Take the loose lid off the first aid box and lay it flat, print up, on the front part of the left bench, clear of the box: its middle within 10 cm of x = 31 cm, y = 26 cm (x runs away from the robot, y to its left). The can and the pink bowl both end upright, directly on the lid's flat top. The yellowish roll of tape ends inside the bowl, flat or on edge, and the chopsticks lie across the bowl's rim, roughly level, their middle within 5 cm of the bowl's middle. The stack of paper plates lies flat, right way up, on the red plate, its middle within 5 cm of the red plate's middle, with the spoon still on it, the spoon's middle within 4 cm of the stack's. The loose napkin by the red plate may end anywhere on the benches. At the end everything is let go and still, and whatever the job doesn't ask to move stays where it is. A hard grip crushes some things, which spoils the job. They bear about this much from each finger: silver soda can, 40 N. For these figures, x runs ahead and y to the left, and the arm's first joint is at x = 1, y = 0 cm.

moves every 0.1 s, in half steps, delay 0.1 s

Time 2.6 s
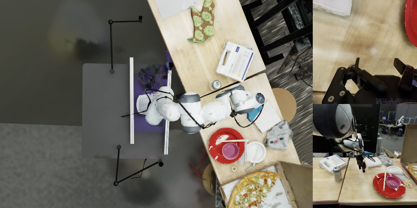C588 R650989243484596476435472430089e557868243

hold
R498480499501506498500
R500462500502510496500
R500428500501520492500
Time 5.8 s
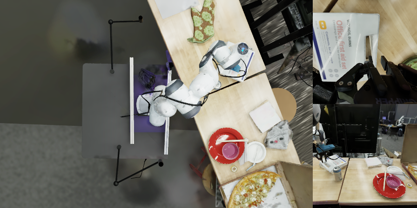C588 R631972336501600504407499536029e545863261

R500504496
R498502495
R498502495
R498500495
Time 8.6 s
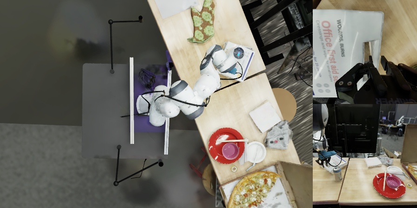C588 R629986335500600507406497535029e551865260

R501496503
hold
hold
hold
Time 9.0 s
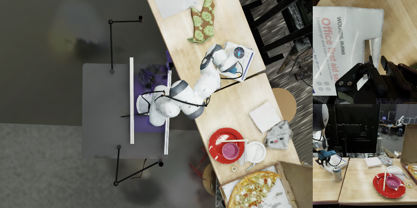C588 R630985336500600508406498535029e551865260

hold
R499500497498500499472
R499500497498500499472
R499500497498500499475
R499500497499500502483
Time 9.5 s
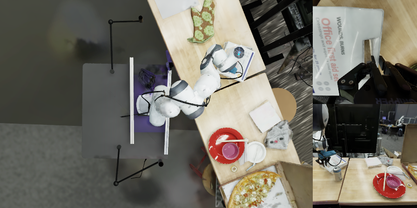C588 R630985336501600507406498535018e551865260

R499500497499500502483
R499500497499500502483
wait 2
R498484499
R498470499
R498450499
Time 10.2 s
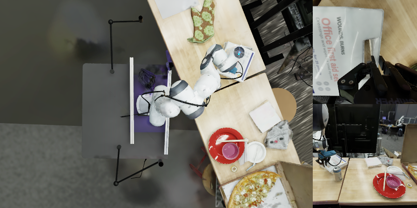C588 R630985335500600507406498535018e551865260

R499432502
R499428502
R497434501
R494452499
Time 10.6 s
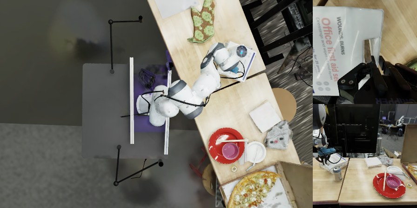C588 R631979335499600506407497537018e549864260

R492470499
R492482499
R494486499
R494488499
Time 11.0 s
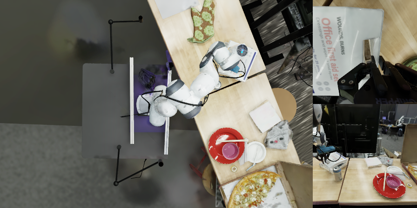C588 R630975336499600506407497536018e546863261

R494488498
R495492496
R495496496
R495500496
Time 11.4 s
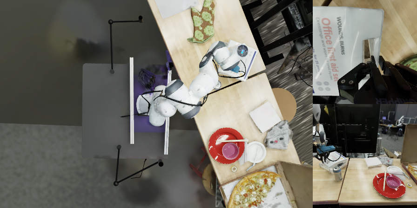C588 R630974336499600507406497535018e545863261

R497504497
R499504497
hold
hold
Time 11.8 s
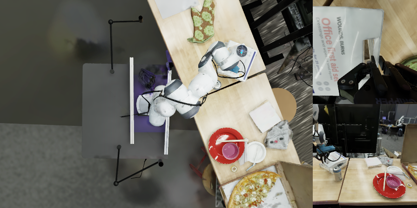C588 R629974335499600507406497535018e544863261

R504500502
R503500503
R503500503
R503500503
R503500503
R486500503501496498490
R469500502501492498490
R438500502499486497490
R414500498497482497490
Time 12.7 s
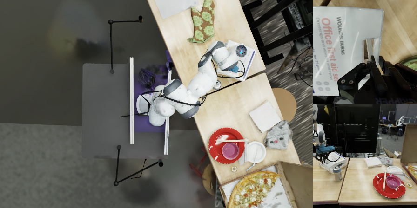C588 R627974336498600508406496533018e542862261

R385498489494476493490
R364496482493472491490
R348496473491468490490
R340494466490466487490
